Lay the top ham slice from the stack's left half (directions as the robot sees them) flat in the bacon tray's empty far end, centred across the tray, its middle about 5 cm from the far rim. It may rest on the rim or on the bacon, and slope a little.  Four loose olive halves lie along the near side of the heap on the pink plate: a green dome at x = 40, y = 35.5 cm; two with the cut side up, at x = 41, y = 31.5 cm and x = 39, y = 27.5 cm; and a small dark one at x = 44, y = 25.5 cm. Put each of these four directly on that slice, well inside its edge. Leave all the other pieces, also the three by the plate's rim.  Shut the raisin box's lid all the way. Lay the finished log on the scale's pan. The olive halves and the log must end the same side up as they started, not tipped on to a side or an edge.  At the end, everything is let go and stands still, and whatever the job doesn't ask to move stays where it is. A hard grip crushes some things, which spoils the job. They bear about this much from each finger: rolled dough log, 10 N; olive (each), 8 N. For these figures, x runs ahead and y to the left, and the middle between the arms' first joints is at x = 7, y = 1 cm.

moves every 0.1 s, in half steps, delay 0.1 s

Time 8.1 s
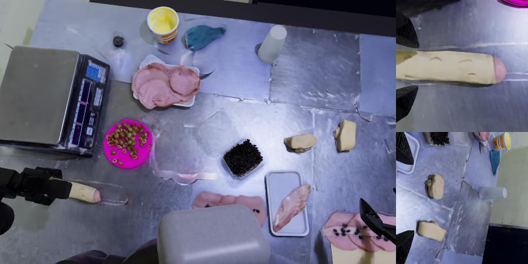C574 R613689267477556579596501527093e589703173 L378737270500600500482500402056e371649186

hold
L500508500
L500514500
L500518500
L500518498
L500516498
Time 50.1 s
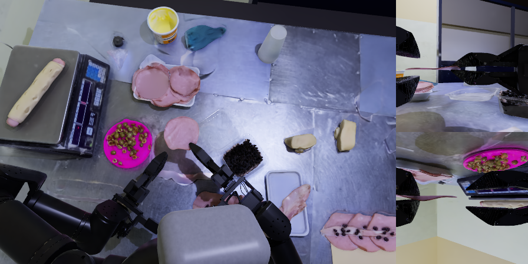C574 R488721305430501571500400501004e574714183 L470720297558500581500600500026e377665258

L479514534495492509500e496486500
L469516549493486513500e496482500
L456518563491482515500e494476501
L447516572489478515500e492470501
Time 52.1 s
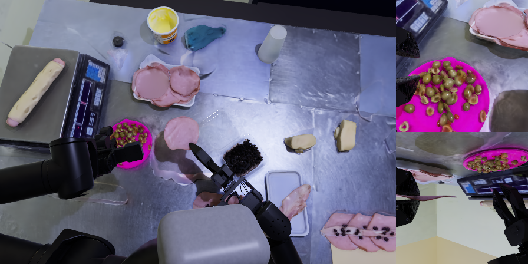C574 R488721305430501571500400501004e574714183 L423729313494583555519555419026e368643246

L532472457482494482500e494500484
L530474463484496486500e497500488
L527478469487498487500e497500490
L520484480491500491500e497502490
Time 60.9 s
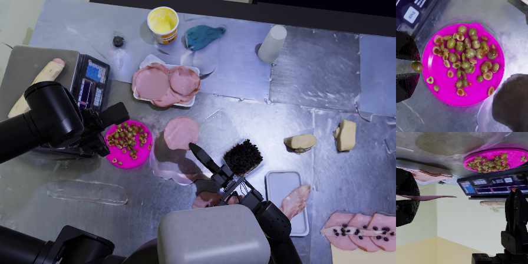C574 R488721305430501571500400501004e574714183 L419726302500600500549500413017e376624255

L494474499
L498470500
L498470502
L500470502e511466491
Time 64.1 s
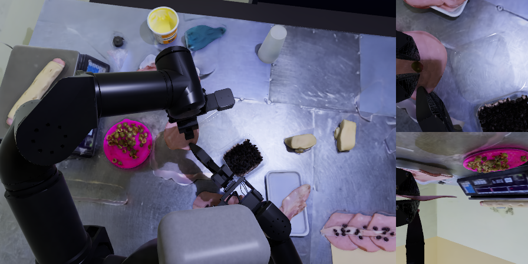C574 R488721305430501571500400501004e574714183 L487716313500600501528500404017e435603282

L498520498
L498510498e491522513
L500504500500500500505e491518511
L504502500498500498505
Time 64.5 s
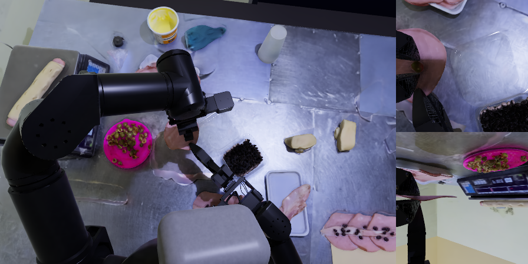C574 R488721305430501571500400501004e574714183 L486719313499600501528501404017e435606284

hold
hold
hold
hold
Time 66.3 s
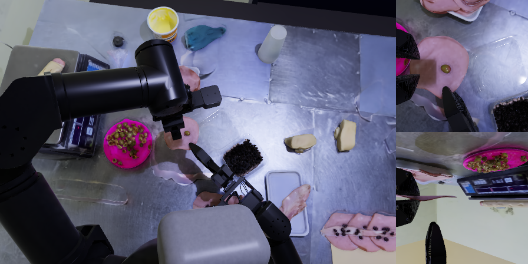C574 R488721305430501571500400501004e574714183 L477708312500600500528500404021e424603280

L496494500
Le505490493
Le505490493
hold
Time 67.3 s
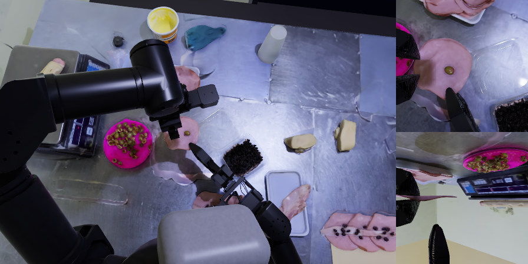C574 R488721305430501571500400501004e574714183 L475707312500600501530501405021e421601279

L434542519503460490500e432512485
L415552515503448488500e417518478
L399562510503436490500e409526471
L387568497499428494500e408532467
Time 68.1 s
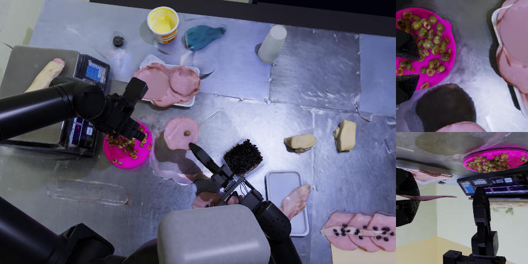C574 R488721305430501571500400501004e574714183 L440730312504600506591499458021e393611269

L434548444486456505500e455532470
L460530460490472503500e472520483
L486512483496488500500e489508491
L498502496
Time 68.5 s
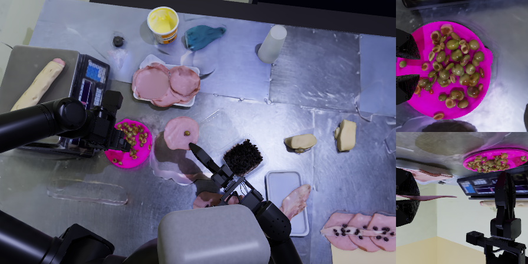C574 R488721305430501571500400501004e574714183 L428738303500600500599500484021e385617264

hold
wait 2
L502512500
L502524500
L500532498
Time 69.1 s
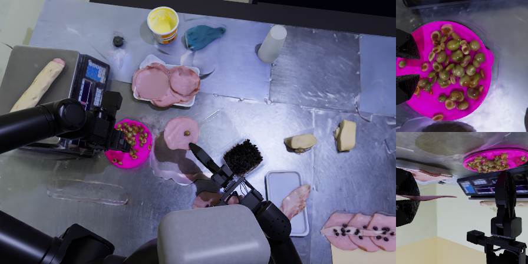C574 R488721305430501571500400501004e574714183 L428739303500600500599500485021e384617264

L500532500
L500532500
L500520500
L500510498
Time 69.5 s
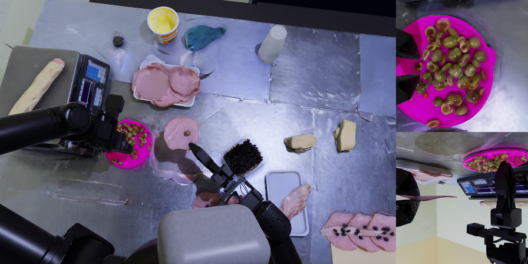C574 R488721305430501571500400501004e574714183 L428745303500600499599500485021e385620267

L500506502
L500504500500500502495
L498502500500500502495
L500500500500502500495
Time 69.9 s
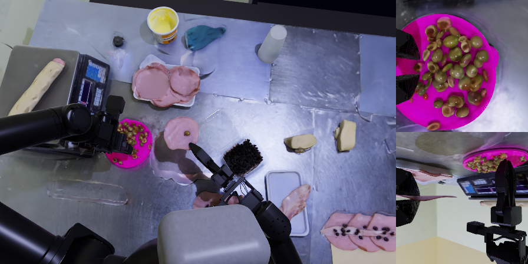C574 R488721305430501571500400501004e574714183 L428746303500600499599500485019e385621267

L500500500500502500495
L500500500500500500495
hold
hold
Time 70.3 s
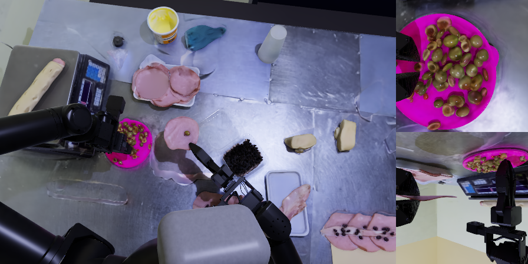C574 R488721305430501571500400501004e574714183 L428746303500600499599500484014e385621267

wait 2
L500490500
L500482500
L500474502
L500470500
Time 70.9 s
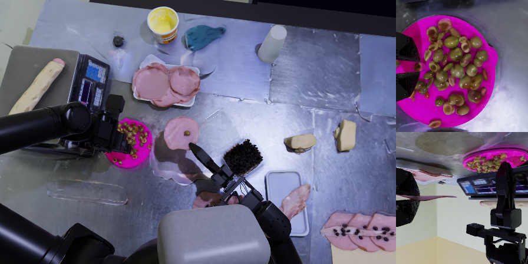C574 R488721305430501571500400501004e574714183 L428744303499600499599500484014e385619266

L500468500
L500470502
L500470502
L500470500
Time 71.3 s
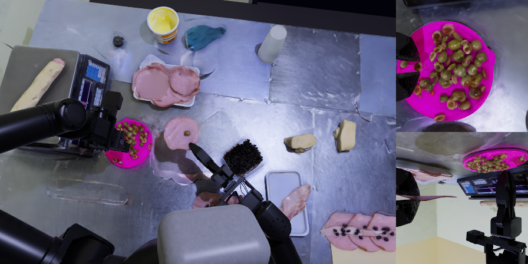C574 R488721305430501571500400501004e574714183 L428738303499600499599500484014e385617264

L500480500
L500480500
L500474498
L500468502
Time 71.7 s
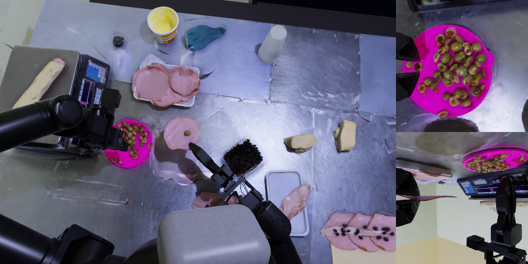C574 R488721305430501571500400501004e574714183 L428733303500600499599500485014e384614262

L500470502
L498470502
L498470500
L498478502
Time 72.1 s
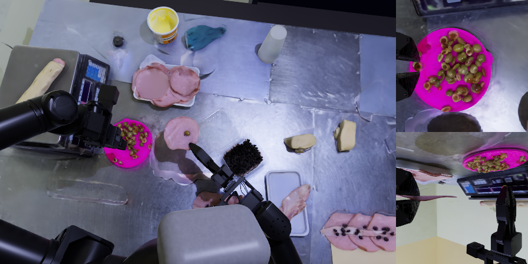C574 R488721305430501571500400501004e574714183 L428727303500600499599500485014e384612260

L498478502
L498474500
L498470502
L498470502
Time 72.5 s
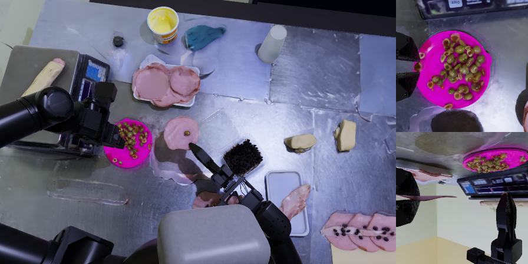C574 R488721305430501571500400501004e574714183 L428723302500600499599500484014e384609258

L498468502
L498468502
L498478504
L498492502
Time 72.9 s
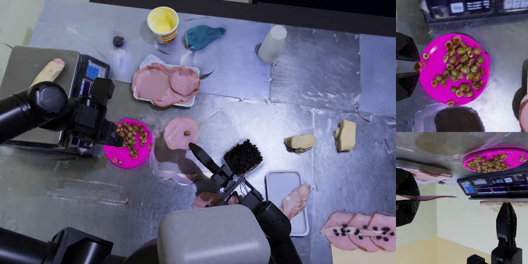C574 R488721305430501571500400501004e574714183 L428717303500600499599500484014e385607256

Le506490499
Le506490499
hold
hold
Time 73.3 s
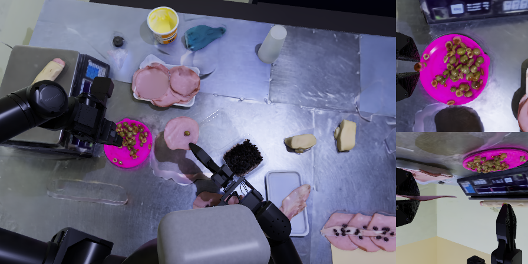C574 R488721305430501571500400501004e574714183 L428716303500600499599500485014e386605256

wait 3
L505496508502504502500e507496505
L521488524504514504500e526486521
L546480541507530507500e555476545
L580478550507544509500e581476566
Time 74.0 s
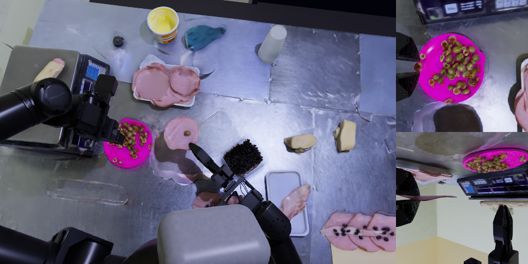C574 R488721305430501571500400501004e574714183 L431715306498600502597502478014e390604259

L621484544503554508500e603484580
L655496524498560504500e615498587
L673508498494560499500e617512581
L672516474491556495500e607522567
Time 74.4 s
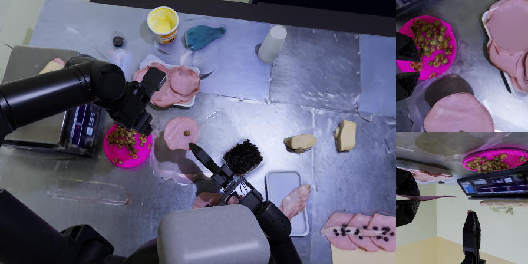C574 R488721305430501571500400501004e574714183 L455712313495600504582507444014e408601273

L645516463491544493500e585526550
L595510466493528495500e553520529
L541504484496512496500e523510512
L510502497
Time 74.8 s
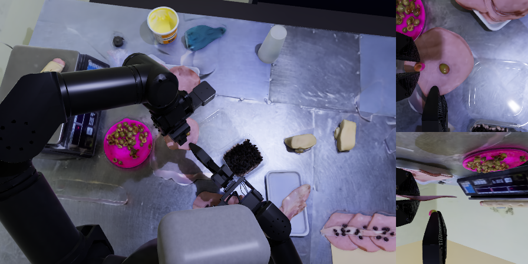C574 R488721305430501571500400501004e574714183 L479714307499600500565501424014e423605282

hold
hold
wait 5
L500512498
L500524500
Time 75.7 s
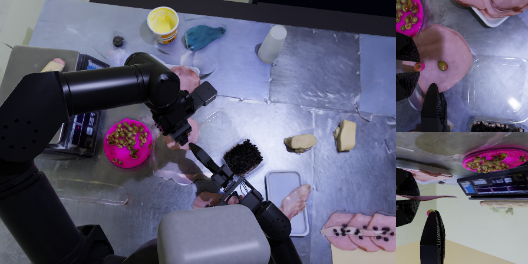C574 R488721305430501571500400501004e574714183 L480715307500600500564500423014e424605282

L500530498
L498520498
L498510498
L498504500502500502507
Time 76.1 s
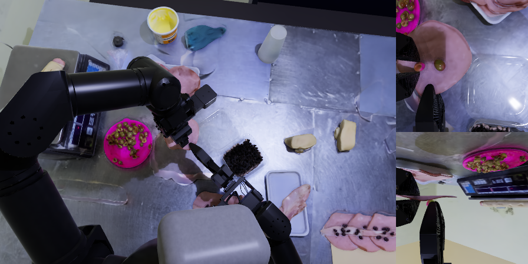C574 R488721305430501571500400501004e574714183 L480719307500600499564500423014e424607284

L498502500500500502507
L500500498500500500506
hold
hold
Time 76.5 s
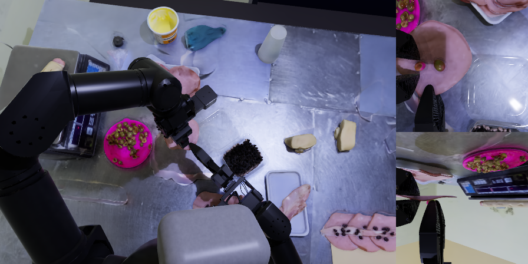C574 R488721305430501571500400501004e574714183 L480719307499600500564500423020e424608284

hold
hold
L498488502
L496476500
L496470500
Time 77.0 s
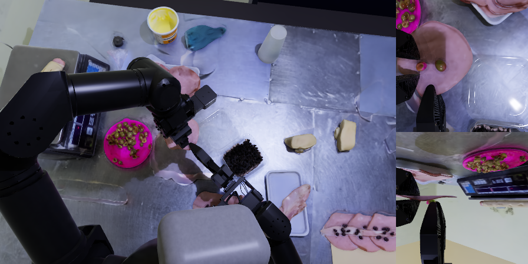C574 R488721305430501571500400501004e574714183 L479718307499600500564500423020e424607283

L498470502
L490474503
L482478502
L478482502
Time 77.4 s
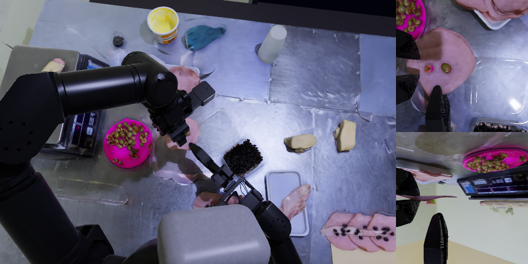C574 R488721305430501571500400501004e574714183 L477713307499600500564500423020e422604281

L476482500
L476482500
L476482502
L476482502
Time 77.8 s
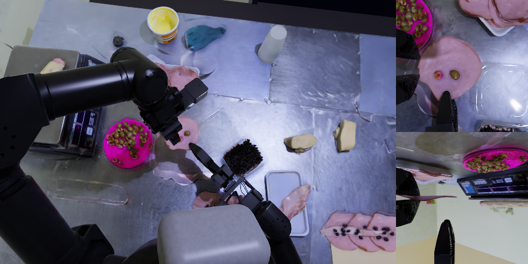C574 R488721305430501571500400501004e574714183 L473709307500600500564500423020e418603279

L474482503
L484488502
L494496501
hold
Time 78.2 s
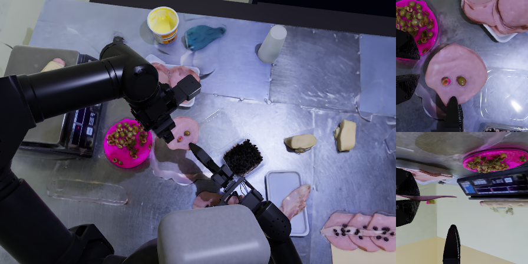C574 R488721305430501571500400501004e574714183 L469706308500600500564501423020e414603277

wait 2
L492514505500492498500e490508501
L470548517502474496500e462528502
L436590525501452494500e430556501
L403624512498438496500e409576495
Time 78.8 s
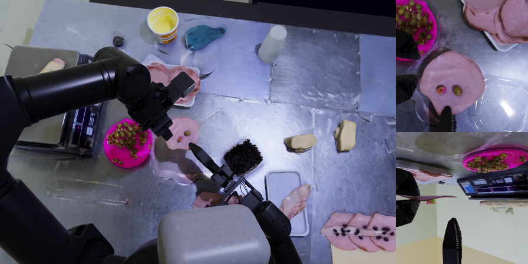C574 R488721305430501571500400501004e574714183 L466712311502600503574500432020e409606277

L384636488494432501500e406582485
L392622467490440505500e422572480
L426582463490460505500e450550483
L470536477494484503500e479522492
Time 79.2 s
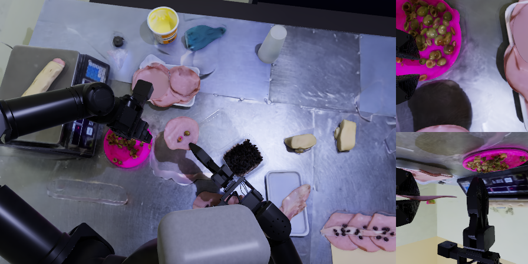C574 R488721305430501571500400501004e574714183 L445735310500600501595500468020e394619275

L495508492
hold
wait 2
L502512500
L502524502
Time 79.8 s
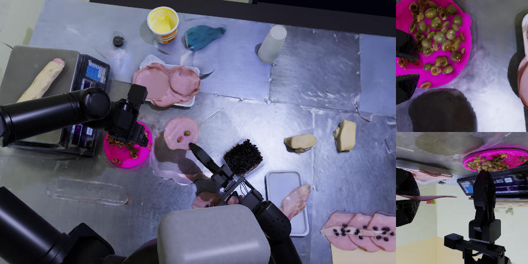C574 R488721305430501571500400501004e574714183 L443738309499600500596501472020e392622274

L500532502
L500530502
L500530502
L500520502
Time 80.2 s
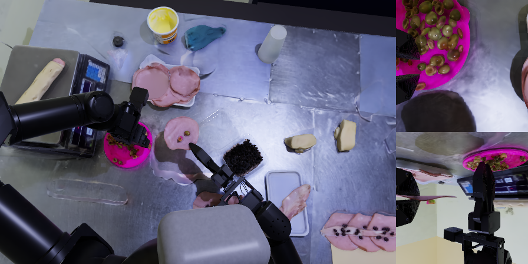C574 R488721305430501571500400501004e574714183 L443744309499600500596500473020e393624276

L500510500
L500506502
L500504502500500500495
L500502502500500500495
